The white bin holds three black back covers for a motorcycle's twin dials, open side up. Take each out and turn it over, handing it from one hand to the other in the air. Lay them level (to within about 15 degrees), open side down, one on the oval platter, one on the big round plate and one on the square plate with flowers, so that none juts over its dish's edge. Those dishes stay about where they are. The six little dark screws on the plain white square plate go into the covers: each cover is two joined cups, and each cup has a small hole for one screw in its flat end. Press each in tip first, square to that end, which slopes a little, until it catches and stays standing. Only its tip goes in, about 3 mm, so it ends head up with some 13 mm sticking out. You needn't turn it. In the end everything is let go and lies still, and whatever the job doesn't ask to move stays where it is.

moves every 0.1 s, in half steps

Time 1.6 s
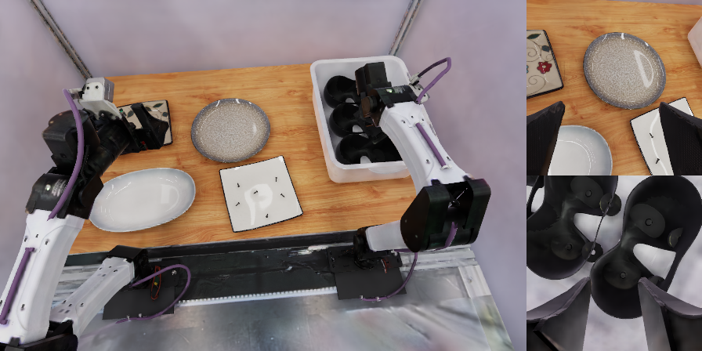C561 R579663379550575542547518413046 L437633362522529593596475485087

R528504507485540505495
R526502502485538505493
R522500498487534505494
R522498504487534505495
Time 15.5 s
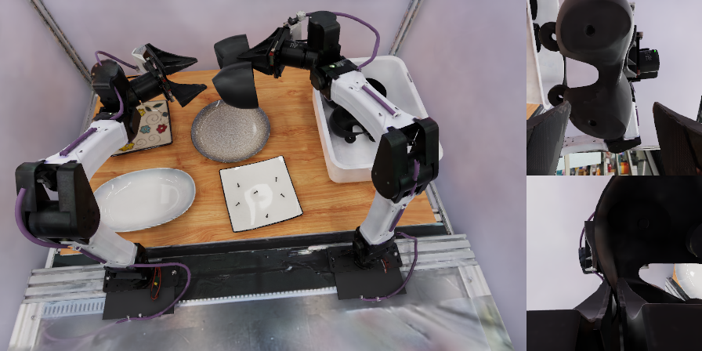C561 R490619399408511537512599500007 L465624393583495555493400501076

R500504502
R500506502
R500504502
R500504502 L523506514505504492500
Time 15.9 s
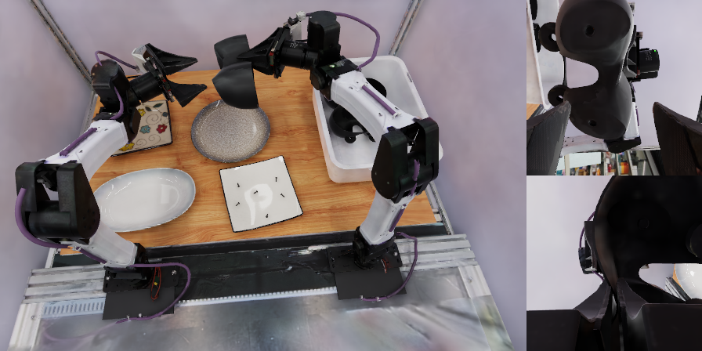C561 R490619399408511537512599500007 L465624393583495555493400501076

L546512526509506485500
L546514528509506485500
R500504502 L543518532505502488500
R500504502 L532502527503496492500
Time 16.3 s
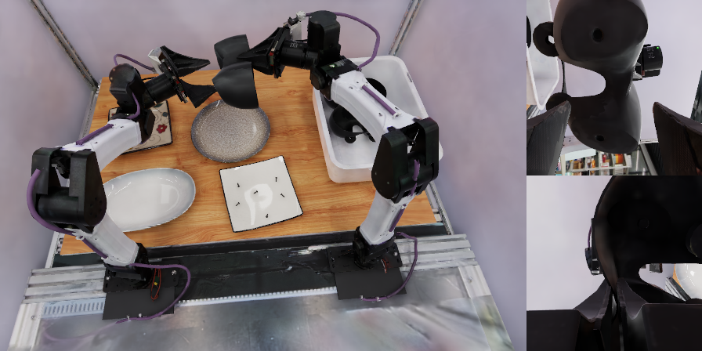C561 R490619399408511537512599500007 L472626395586490551488401501076

R500504502 L532486521507494495500
R500504502 L536486521506494497500
L526488525504494498500
R500504502 L519488528504494498500
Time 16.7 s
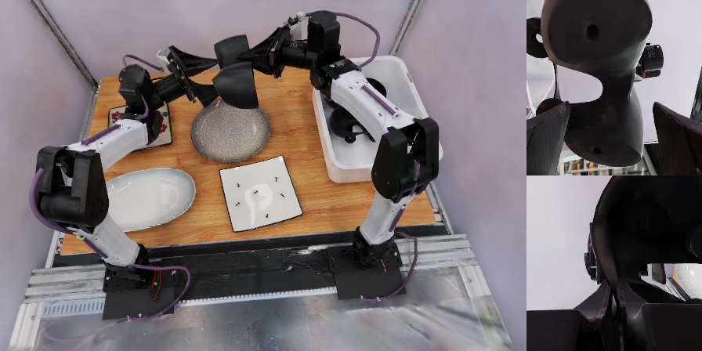C561 R490619399408511537512599500007 L478625394585488551486401500076

L517490532504494498500
L519494530502494500500
L517498528
L515498528
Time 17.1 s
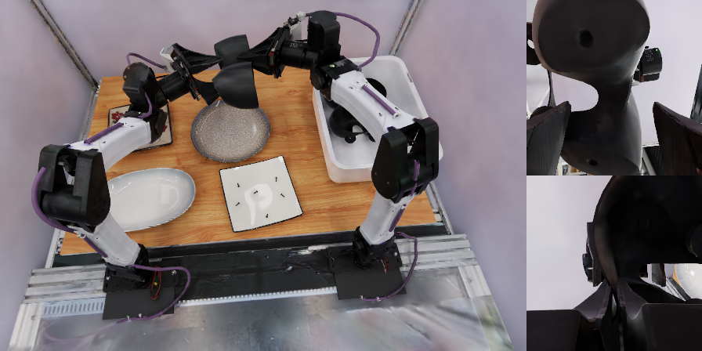C561 R490619399408511537512599500007 L480624395585488552486401500076

L516496526504496500500
L520496526504496500500
L520496524506496501500
L514496521506496503486
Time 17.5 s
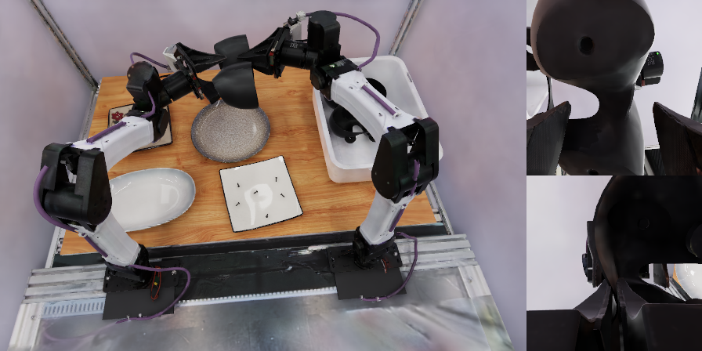C561 R490619399408511537512599500007 L482624396584488552486401501074

L508494521506498503486
L506492519506498501490
R500504502 L506488517508498501500
L507488515508498501500
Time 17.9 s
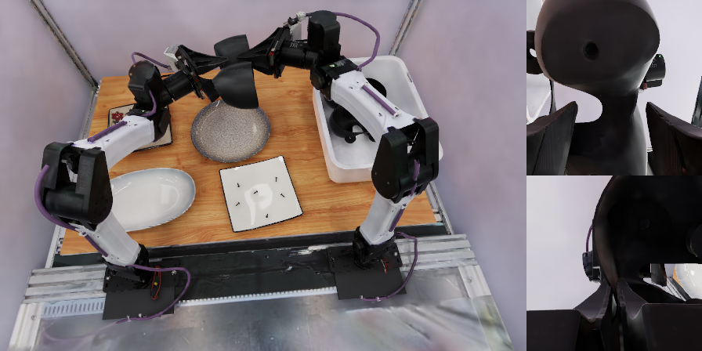C561 R490619399408511537512599500007 L483624397584489553486401501062

L505490513508498501500
L503496510504498500460
L499502506502500500460
L500500502502500500460
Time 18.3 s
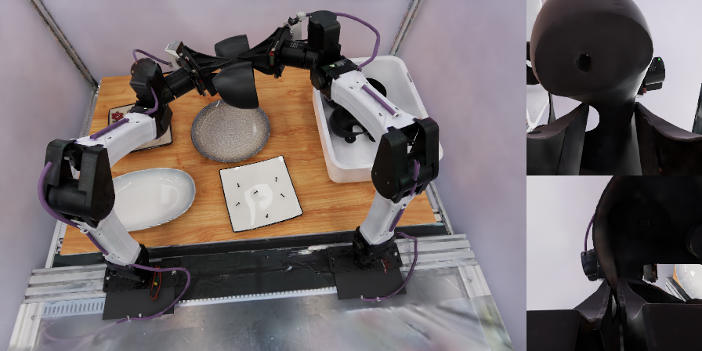C561 R490619400408511537512599499007 L483624399584488553487401499041

L498496498502500500460
L498496498502500500460
L498496498502500500460
L498496498
L498496498
L498496498
L498496498
hold
L500496498
L498496498
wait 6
R500502500498500500522
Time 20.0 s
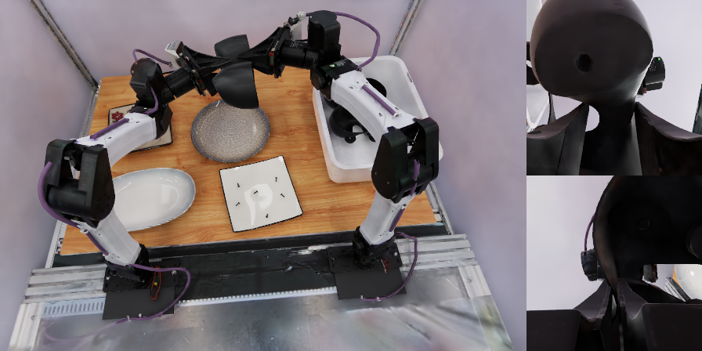C561 R490619400408511537512599500007 L483624399584488553487401498041

R500502500498500500522
R500502500498500500520
hold
R500504500
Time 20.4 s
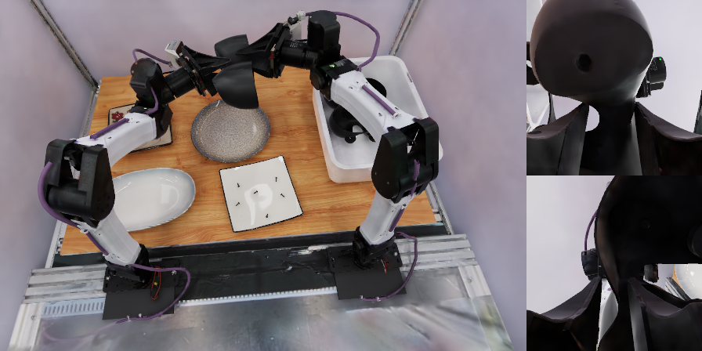C561 R490619399408511537512599500027 L483624399584488553487401498041

R500504500
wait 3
R522500504
R543498508
R573494513 L484500497
R595492513 L470504495
R606490508496502498500 L456508494500502502490
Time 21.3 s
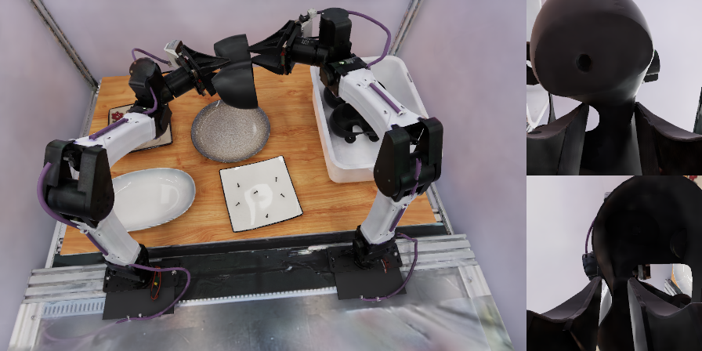C561 R498620404409511540512599499027 L482623398584488553487401497041

R599502493493508489500 L440524498503504514490
R589512476488514481500 L430544501504506526490
R582524466484522474500 L427564505504510539490
R580534465481528470500 L429572507505514549490
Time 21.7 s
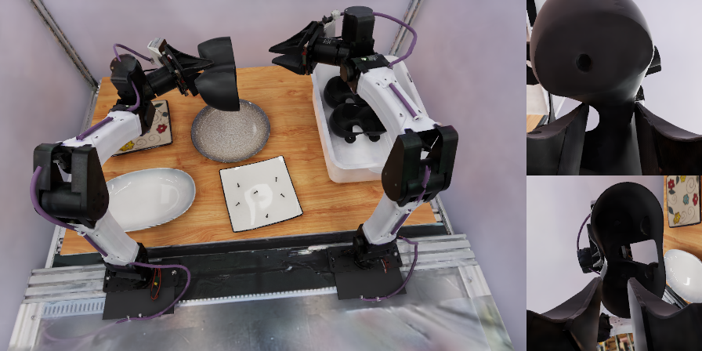C561 R511621403413520546518598493027 L471627400585495552497400495041

R581548473477536466500 L431568508509516553490
R584560482473540463500 L431572508511518555490
R586566484469542463500 L431590508507520557490
R588570482470544461500 L429606509501520556490
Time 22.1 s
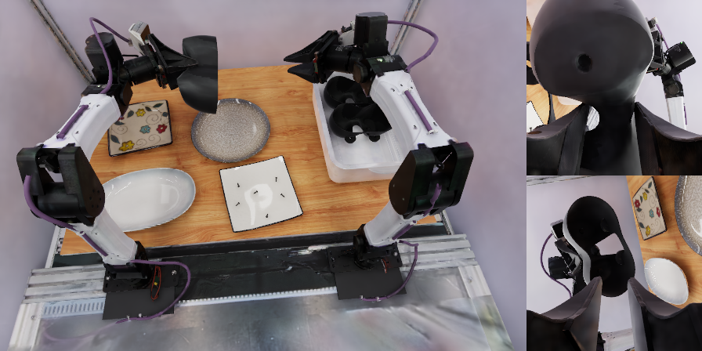C561 R521627402427537557531593479027 L460628402586511550522404481041

R590568480470544461500 L429622509495520556490
R590566478472544461500 L425630505491520555490
R593564477472544461500 L426628497491520555490
R595564477472544461500 L424620493493520554490
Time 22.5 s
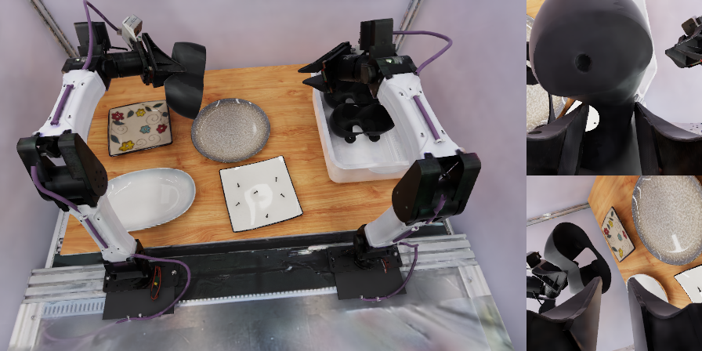C561 R531635400447556564540583461027 L449637407583531547546415475041

R595562477472544461500 L423616491493518554490
R595562475472544461500 L423612491493518554490
R595560475472544461500 L420610492493518554490
R597554473474546461500 L420608492493518554490
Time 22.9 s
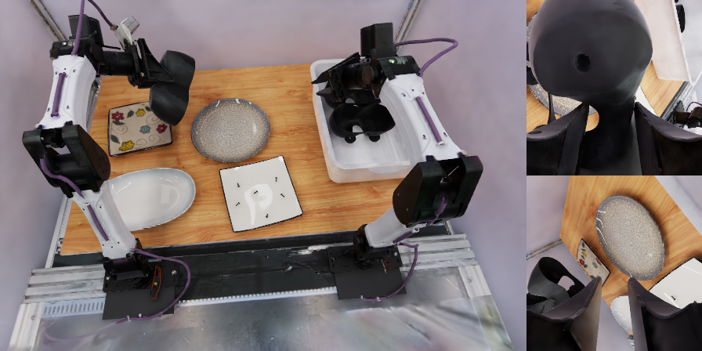C561 R540643399466569564544571446027 L439645409575548545564430469041

R597552473473546463500 L418604492493518552490
R599550473473548463500 L418602492493516552490
R599550473473548463500 L416600494493516552490
R599552473473550463500 L416598496495516552490
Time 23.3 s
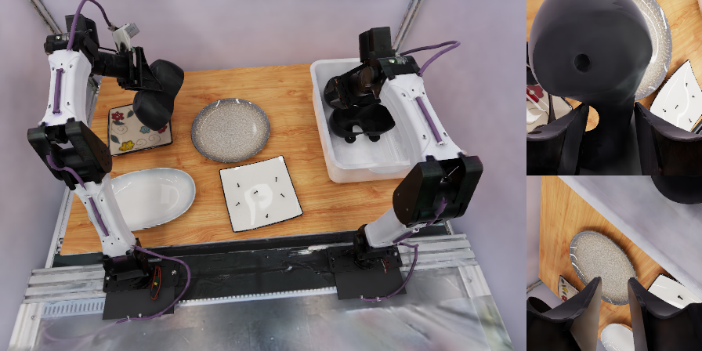C561 R551651396493580559544556429027 L426655411561566544579453462041

R601554475471550463500 L416596498495516552490
R601558475471552463500 L414596500497516552490
R601558473470552461500 L411594502497516552490
R601552473472552461500 L411594506497516552490
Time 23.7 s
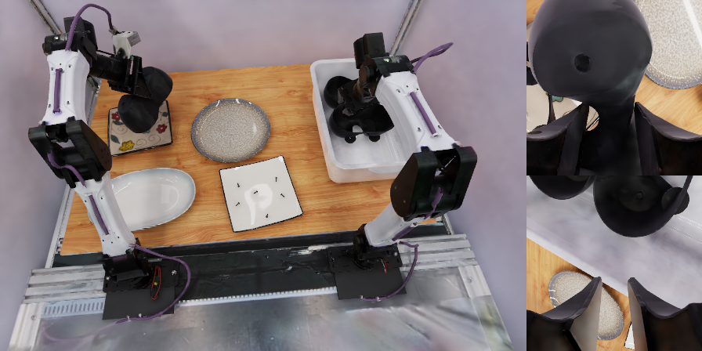C561 R561659395518586548536539416027 L414662412544577545586477455041

R581532475479540470500 L433582504494512538490
R574524477483538472500 L437586504493512535490
R570514479486534475500 L444590501491510531490
R570512481486534475500 L444590501491510529490
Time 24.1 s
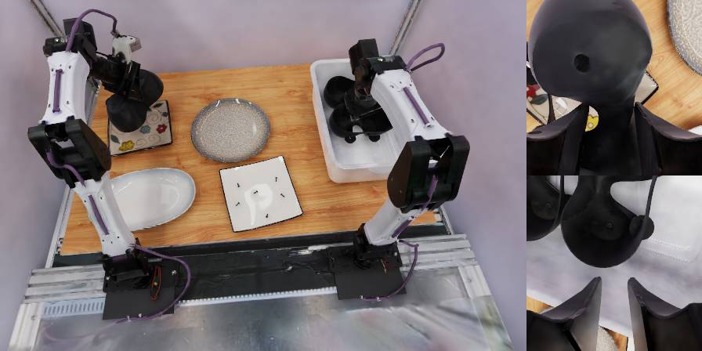C561 R569665394534587537528528408027 L406667414531583546587494451041

R560508482488528479500 L454580498490508523490
R554504481488526479500 L468560497493506515490
R550500481490524481500 L480550494491504507490
R548498482492522481500 L489550491490504503490
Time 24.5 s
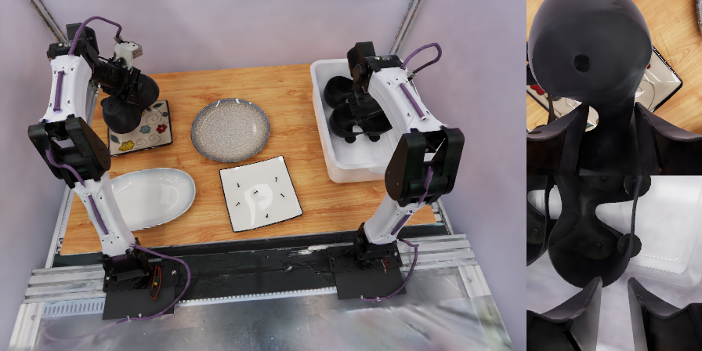C561 R573668393542586530522522405027 L402670415525585547586502450041

R546500482492520483500 L493544487488502499490
R544500480491520485500 L495542487488502499490
R544500480489520485500 L495542485488502499490
R544500480489520485500 L497540486488502499490
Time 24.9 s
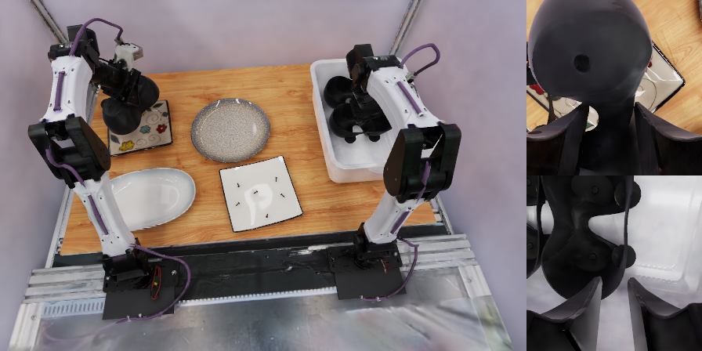C561 R575670393547584526518520404027 L402671415525585546586502449041

R540496482491518485500 L497532490490502499490
R536492481493514487500 L498522496494502499490
R530486483495512489500 L500516498
R528486483495510491500 L502508498
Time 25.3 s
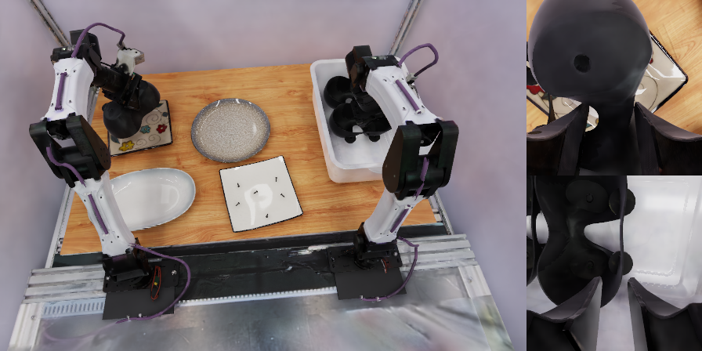C561 R577671393550584522515517403027 L401675414525587543586501448041

R526486482495510491500 L502502496
R526488482495508491500
R522488484497508494500 L502498496
R515494489496504496500
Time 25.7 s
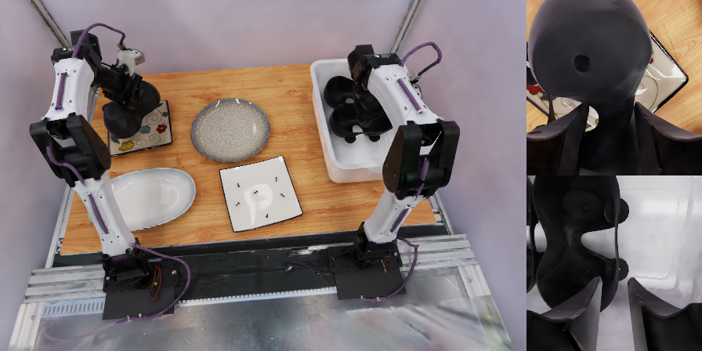C561 R579670392553583520512516402027 L401675414525587543586501448041

R507496493
R502496498
hold
hold
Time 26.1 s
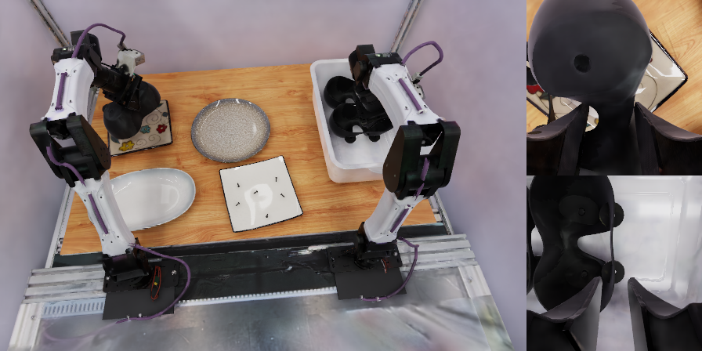C561 R580669390554582518512514402027 L401676414526587542586500448041

hold
hold
R507522507501498512516 L498528502495500506490
R517542514502496524516 L495558506491502511490
R520554518501494530512 L495572508491504515490
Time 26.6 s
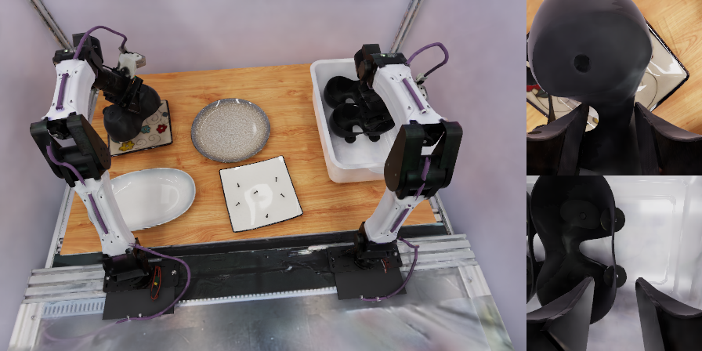C561 R584671391551584518509515402043 L400679412524589540586500449041

R507566515502490526500 L497572516488504517490
R484566519502488518500 L500564520486504517490
R474566520503488512500 L506546523493504513490
R474562522503490510500 L506526523499504510490
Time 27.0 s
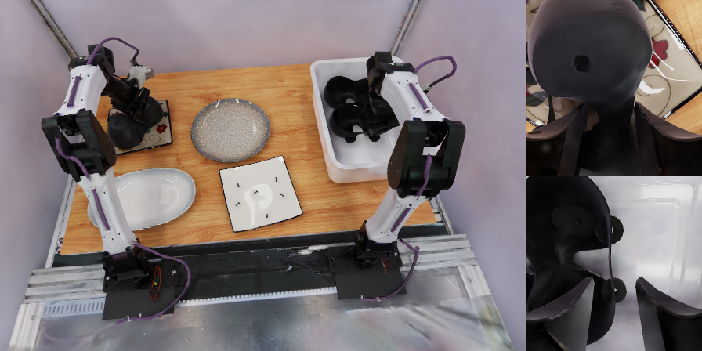C561 R587677392546587517507516402043 L399690413520593532585499448041

R476564520501490508500 L504508516503502508490
R476568518501490508500 L502504516505502507490
R476566516499492506500 L502506516505502507490
R477562514499492506500 L502506516505502507490
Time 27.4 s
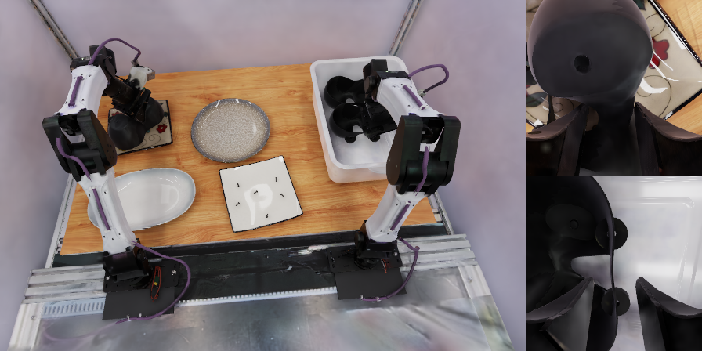C561 R586685394545587518508516402043 L399691413519593531585500448041

R479546512501492506460 L502506516505502507516
R479534508501492506460 L505506515505502507516
R480524504501492506469 L505504513506502505516
R480520504501492506500 L507504511504502504500
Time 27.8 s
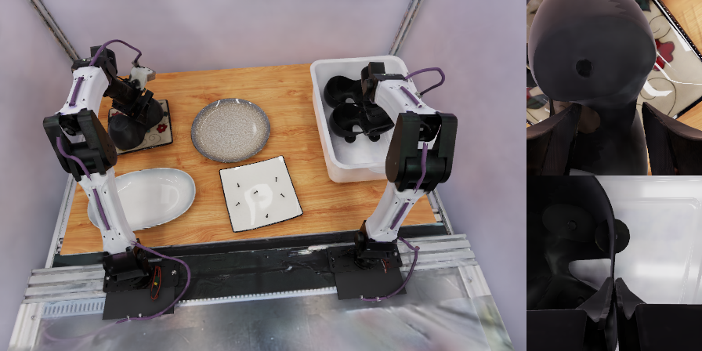C561 R586688395545587518509516402004 L399692414518593532585502448055

R480520504501494506500 L507498509
R480520504501494506500 L505494507
R480520504501494506497 L504494504
R480520504501494506497 L504494504
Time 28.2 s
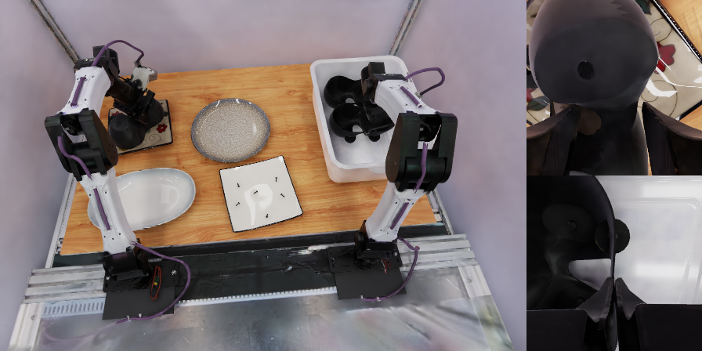C561 R586688395545587518509516402004 L399692414516593532585503448055

R480520504501494506497 L504496504
R480520504501494506497 L504476504515502489500
R480520504501494506497 L505458507530502481500
R476488502501494506497 L506428505528502483500
R476454500501494506497 L503394506524502484500
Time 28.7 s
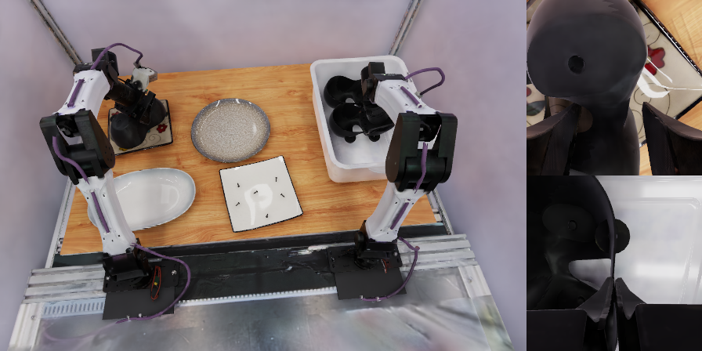C561 R586687395545587518509516402004 L402690414521590538584503446055

R470418497505488511497 L497370512532502481500
R466384497508484517497 L493366505536500475500
R463366492518474526500 L498372480527498470500
R459356488523468532500 L503372470517494469500
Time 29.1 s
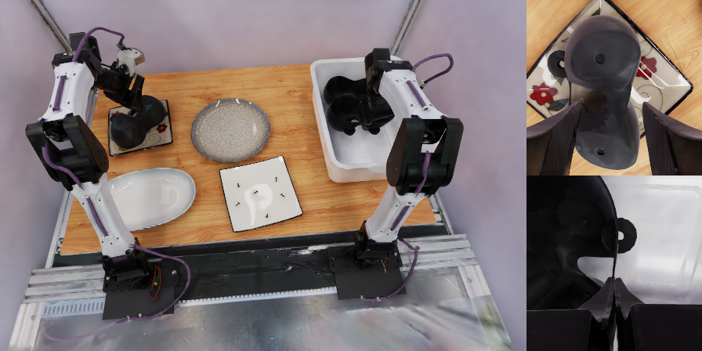C561 R583675395538589524514520403002 L401673416528581551584504446055

R453362490527464535500 L523400466503492464500
R451372491527464533499 L542424464494490457500
R450396495523468528499 L544446462488488457500
R438408496523466530499 L546450460486486455500
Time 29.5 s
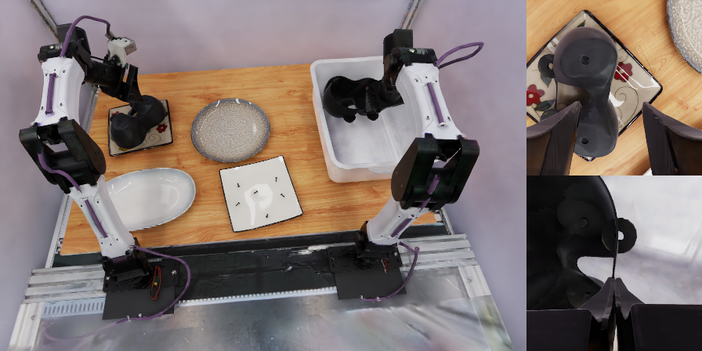C561 R578659394523590537523532408002 L406665413538577551585492448055

R432408498525466531499 L548438464488484453500
R432410500525468529499 L543438468492486455500
R423406503529468529499 L547430466492484453505
R413406504531468531499 L549426466492484453505
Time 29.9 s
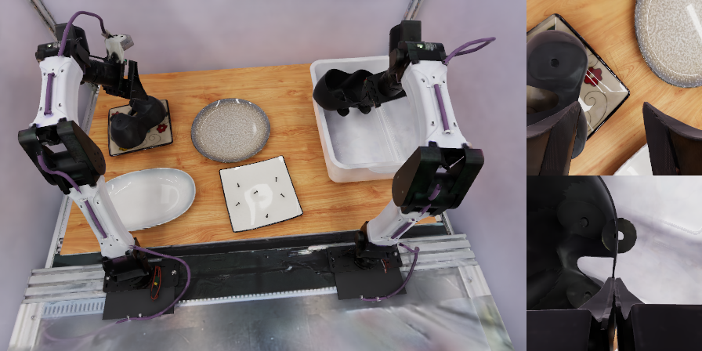C561 R572652394510589544528540413002 L412662411547573549585476453056

R415416502529470529499 L545432466492486455500
R401420503533466531499 L548438462490486453500
R391422504535464533499 L552448461487486451500
R399426509535468531499 L545454466486486455500
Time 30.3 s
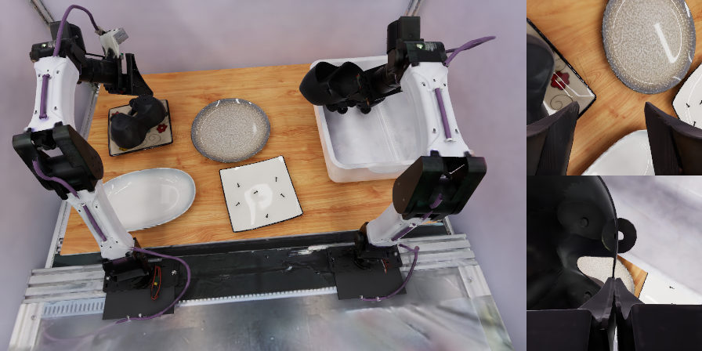C561 R561645393493585552533551421002 L419655407557565550582458461060

R395436510537466534499 L547448470488486453500
R391448510537466536499 L549442472491486451500
R401456511533470533499 L545446474492488455500
R394452512537470536499 L547440474492488453505
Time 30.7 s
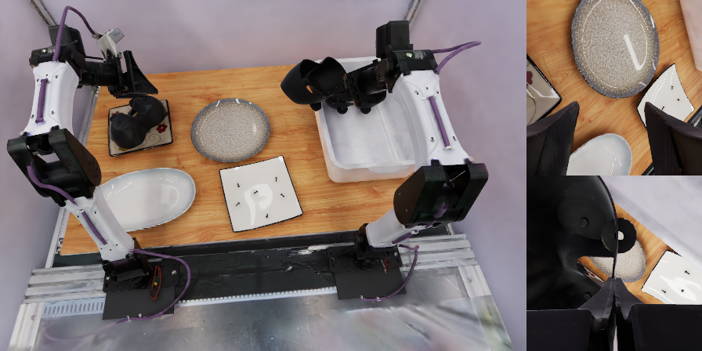C561 R549644393477579557536561429002 L425650404565557550575442469060

R390444516541468538499 L550436477493488451505
R402446513539472536499 L546446476492490457500
R395444510541468538499 L552442477492490453500
R390442512542466540499 L556438477493490451500
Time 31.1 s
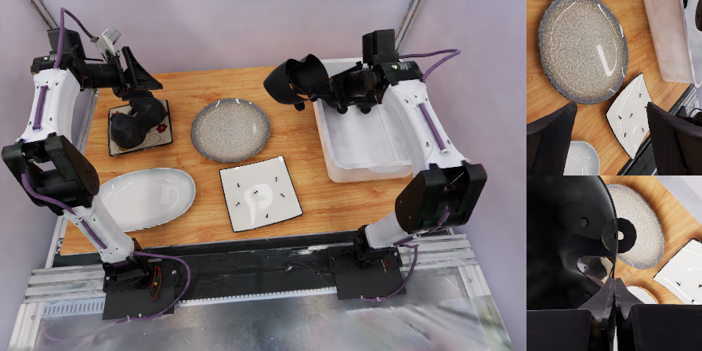C561 R539644393465572560536569438002 L430646401570549552567430475064

R403442509539470538499 L548446478494492457500
R395440506540466540499 L548438478494492455500
R393438506544466542499 L550434481494490453500
R407440503541468538499 L542446480494492457500
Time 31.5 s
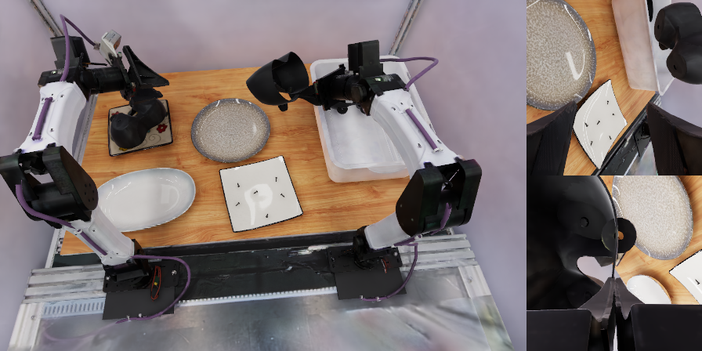C561 R526646395448560561533580450002 L438640398575536555553417483064

R400442499542466540499 L546440478492492455505
R396436500546464545499 L548432480495490451505
R412440500541468538499 L538444483494492459500
R404448497540464540499 L544440480494492457500
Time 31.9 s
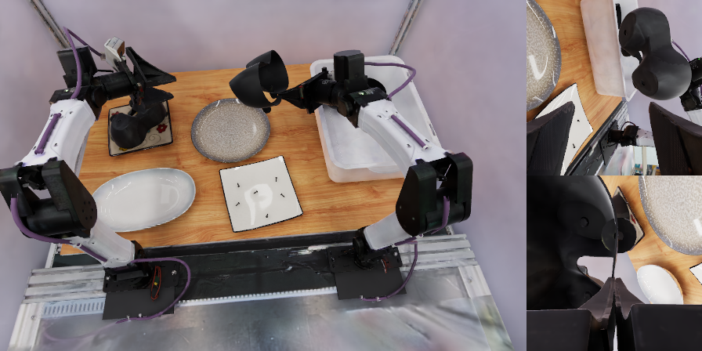C561 R516646395436547561528588461002 L445636395578526557539408490068

R402448499542462542499 L544432482494490453500
R418452496537466538499 L534448483494492461500
R417456488537464538499 L541448488494492459500
R425448485539464538499 L540448500496490461500
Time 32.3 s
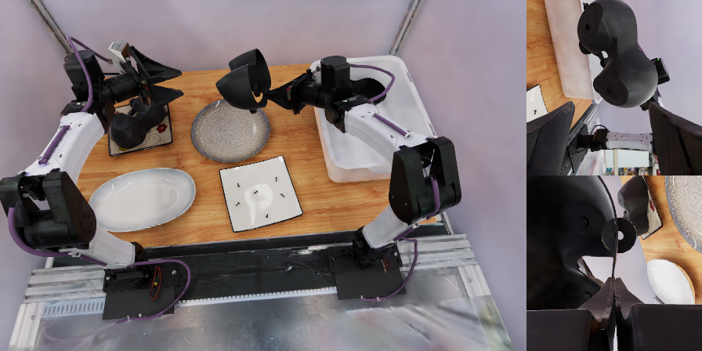C561 R505647397424532556519594472002 L453629392580513558520402494068

R433444484541466536499 L538460500493490463500
R442448480537468534499 L536466503493492467500
R454450478533472529499 L525466510494492473500
R464448477530474527499 L521472512496494478500
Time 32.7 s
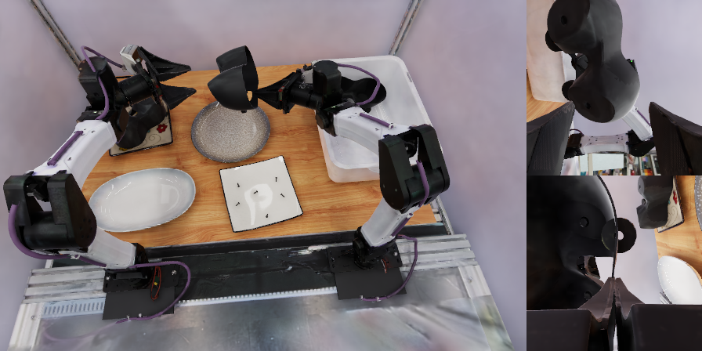C561 R498647398416519552511598482002 L460626391581504558506400498068

R468450475528476523499 L517482512496494480500
R472456473524478520499 L513494513496494484500
R474460473522478518499 L511502515493494485500
R476464474522480518499 L510506517491494485500
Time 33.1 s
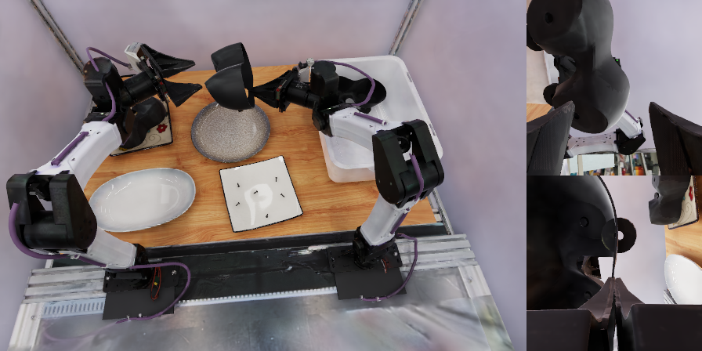C561 R495645398413512548506599488002 L464622391582498557500400497068

R476468474521480516499 L510510519491496485500
R478468474521482514499 L506516519491494487500
R483468472519484512499 L500516518491494491500
R486468475517486512499 L495514516493494493500
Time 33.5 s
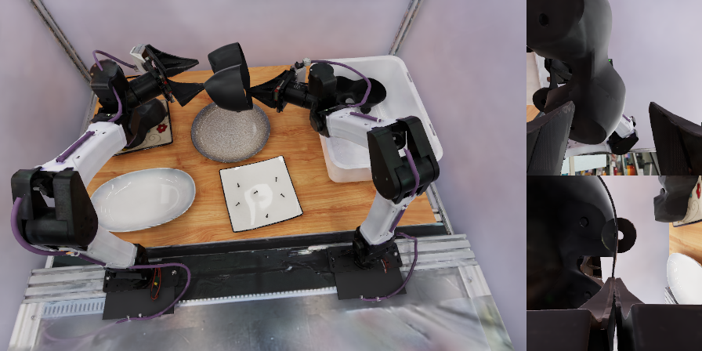C561 R494645398412508546504599491002 L466622391582495557495400499068

R488468475515486509499 L493512515494494495500
R490472475513488509499 L493514515494494497500
R490474477513488509499 L493516515494494497500
R492476479513490507499 L493516513494494497500
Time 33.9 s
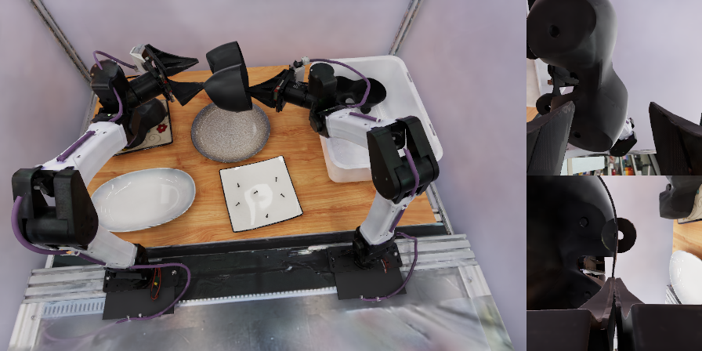C561 R493643396410505543502600493002 L466623392581495558494400500068

R493480485512492505499 L493512509496496498500
R497486492508496503499 L495506506
R500492498 L496500502
hold
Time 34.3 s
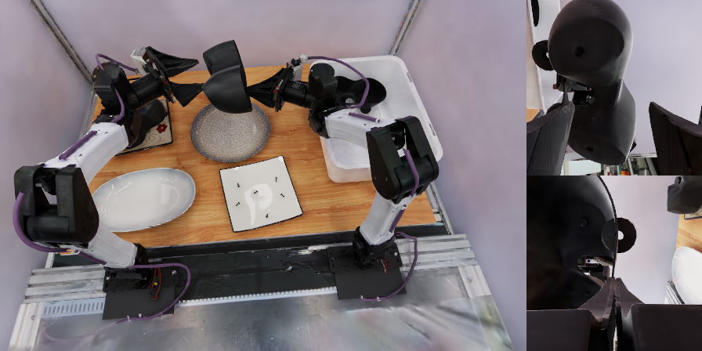C561 R492641395409501540500600498002 L465624393581495559493400501068

hold
hold
hold
L500508498499500492500
L500514496500498482500
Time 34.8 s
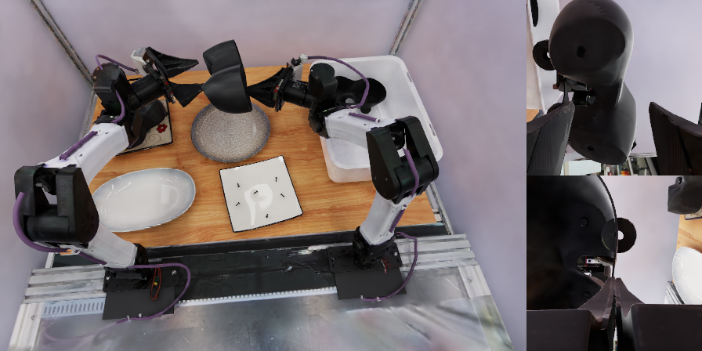C561 R492641395409501540500600498002 L465625393580494559492400501068

L501520494499498472500
L498518498499496468500
L514496501504496474500
L530474503508498483500
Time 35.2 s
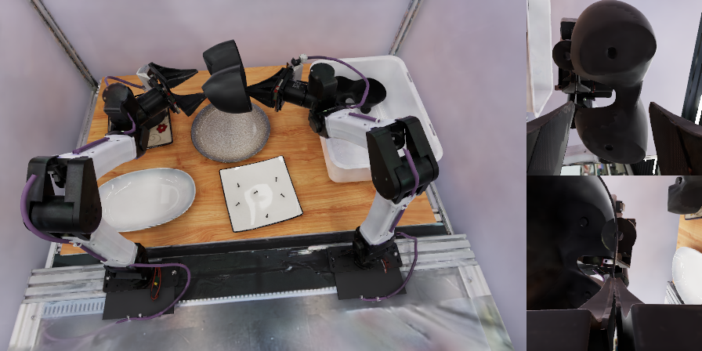C561 R492641395409501540500600498002 L465631393578488562480402506068

L542460502511500491500
L542464506509500495500
L529470511506498497500
L525470514506496497500
